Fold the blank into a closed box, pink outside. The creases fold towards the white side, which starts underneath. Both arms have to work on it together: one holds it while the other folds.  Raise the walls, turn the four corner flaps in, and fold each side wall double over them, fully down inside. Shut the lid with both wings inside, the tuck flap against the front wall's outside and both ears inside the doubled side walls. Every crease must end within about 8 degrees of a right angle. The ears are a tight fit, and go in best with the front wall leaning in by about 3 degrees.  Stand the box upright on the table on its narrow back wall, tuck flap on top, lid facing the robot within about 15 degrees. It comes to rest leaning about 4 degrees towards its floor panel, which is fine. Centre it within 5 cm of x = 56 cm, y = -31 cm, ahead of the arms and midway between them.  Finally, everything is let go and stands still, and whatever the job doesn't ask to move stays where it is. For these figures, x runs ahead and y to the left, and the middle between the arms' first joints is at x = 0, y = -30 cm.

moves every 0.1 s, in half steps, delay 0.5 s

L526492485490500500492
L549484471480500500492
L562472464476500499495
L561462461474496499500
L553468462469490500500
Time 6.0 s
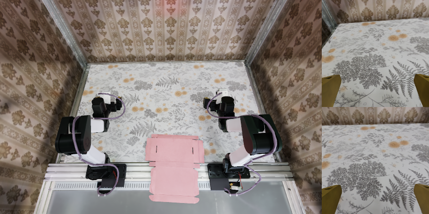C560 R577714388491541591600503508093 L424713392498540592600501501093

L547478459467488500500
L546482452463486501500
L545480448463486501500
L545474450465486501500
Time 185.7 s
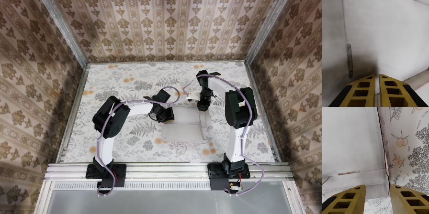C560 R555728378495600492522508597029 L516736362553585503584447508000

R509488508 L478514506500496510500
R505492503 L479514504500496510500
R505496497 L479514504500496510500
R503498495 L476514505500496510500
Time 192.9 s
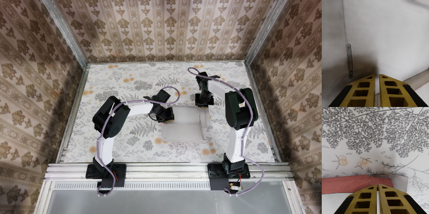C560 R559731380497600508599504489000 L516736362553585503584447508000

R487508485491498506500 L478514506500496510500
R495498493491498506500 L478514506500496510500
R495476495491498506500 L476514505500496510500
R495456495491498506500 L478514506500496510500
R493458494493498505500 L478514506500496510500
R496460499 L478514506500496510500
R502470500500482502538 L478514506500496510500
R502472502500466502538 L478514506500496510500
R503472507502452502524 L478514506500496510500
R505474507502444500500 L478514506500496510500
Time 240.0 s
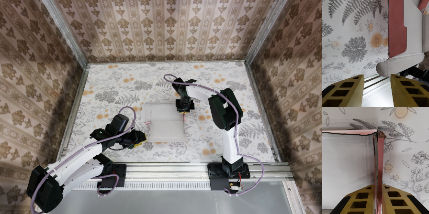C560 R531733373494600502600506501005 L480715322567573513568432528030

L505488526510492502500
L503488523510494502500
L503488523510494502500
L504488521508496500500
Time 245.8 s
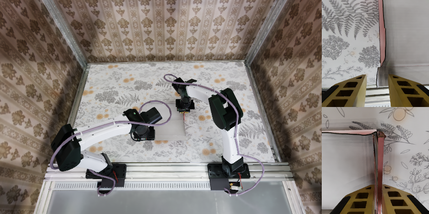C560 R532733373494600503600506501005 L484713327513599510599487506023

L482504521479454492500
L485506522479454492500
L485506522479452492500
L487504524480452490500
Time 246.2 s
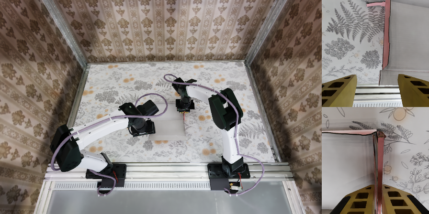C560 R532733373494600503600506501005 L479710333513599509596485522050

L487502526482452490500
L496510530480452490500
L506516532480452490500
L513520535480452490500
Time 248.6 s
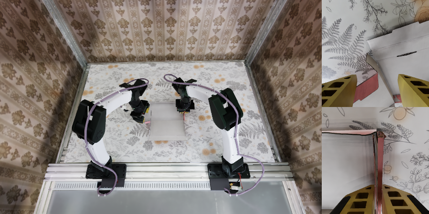C560 R532733373494600503600506501005 L474725361524597498527496596050

L503516484490496498500
L501514484492498498500
L500508488
L501502494
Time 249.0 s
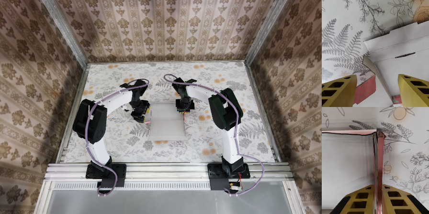C560 R532733373494600503600506501005 L474725361524597498527495596050

hold
hold
hold
L502512500
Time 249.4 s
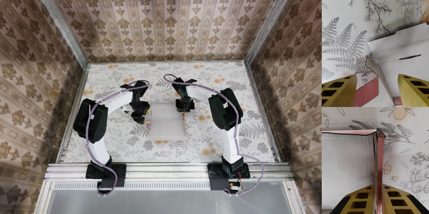C560 R532733373494600503600506501005 L474727359524597495526499597050

L506524499498498500500
L507534497
L509538496498496500500
L511536496500496500500
L515534499500494498500
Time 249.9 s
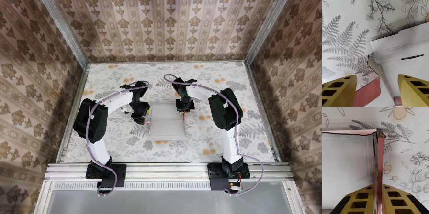C560 R532733373494600503600506501005 L475727359525597495526499597050

L512522502
L509512504
L507502504
L505500503
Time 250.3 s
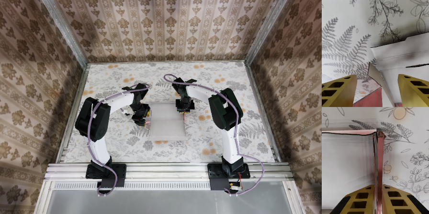C560 R532733373494600503600506501005 L475734358524597493523501597050

hold
hold
L502500498500502500460
L500500498500502500460
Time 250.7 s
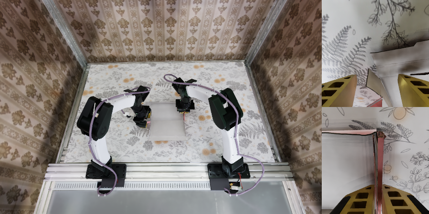C560 R532733373494600503600506501005 L476736358525597494521501598050

L500500500500502500469
L500500500500502500490
hold
hold
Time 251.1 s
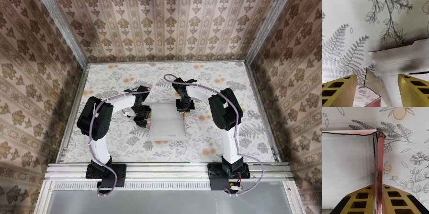C560 R532733373494600503600506501005 L476736358525597494521500598031

hold
hold
hold
hold
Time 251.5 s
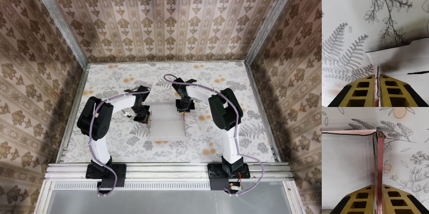C560 R532733373494600502600506501005 L477736358526596494522500598001

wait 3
L500500500500516502500
L502500502500532502500
L501500504500546502500
L501500504500552500500
L501500504500554500500
L503500505502556500500
L503500505502556500500
L503500505502556500500
L504500503502558500500
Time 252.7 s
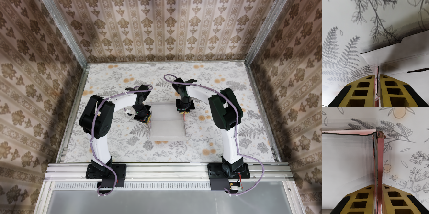C560 R532733373495600502600505501005 L477736359524597489539501592001

L504500503502558500500
L504500503502558500500
L504500503502560500500
L506500501502560500500
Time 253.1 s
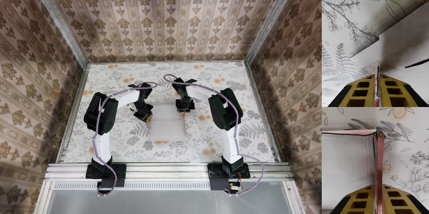C560 R532733373495600502600505501005 L479736360521596483561501579001

L506500501502560500500
L504500501504558503500
L506500501504558503500
L506500501504558503500
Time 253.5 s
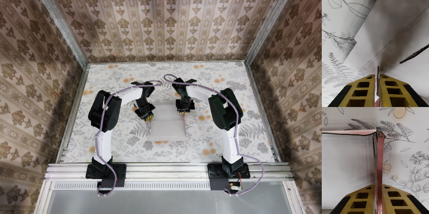C560 R532733373495600502600505501005 L480736361516596478580500559001

L504500499502556502500
L504500499502556502500
L504500499502556502500
L502500498502540502500
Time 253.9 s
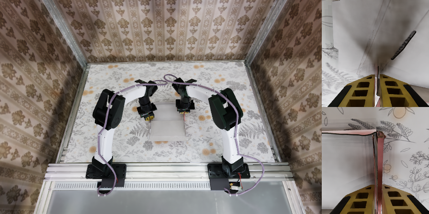C560 R532733373495600502600505501005 L482736361511596475594499535001

L500500500502524502500
L500500500501512504500
L498500500499508504500
L498500500499506504500
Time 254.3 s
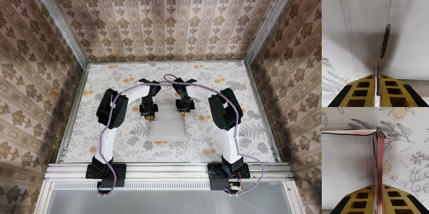C560 R532733373495600502600505501005 L483736361504596473600498508001

hold
hold
hold
hold
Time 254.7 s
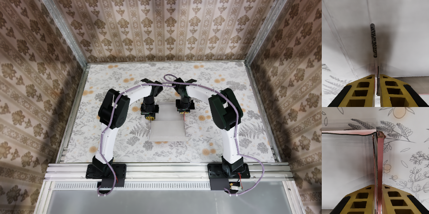C560 R532733373495600502600505501005 L484736361502596473600498499001

hold
hold
hold
L498500500500498500522
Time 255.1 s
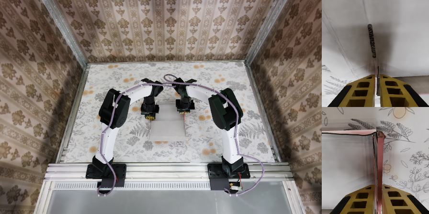C560 R532733373495600502600505501005 L484736361501596473600498497001

L498500500500498500522
L498500500500498500515
L496498501
L496498501
L496498501
hold
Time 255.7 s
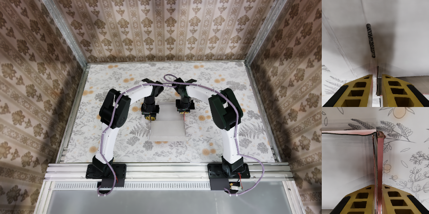C560 R532733373495600502600505501005 L484736360500596473600498496021

hold
L499480506
L498462510
L499446516
L500434520
L494448519502514498513
L490466518503528496513
L486482518505540497507
L487488524507548495500
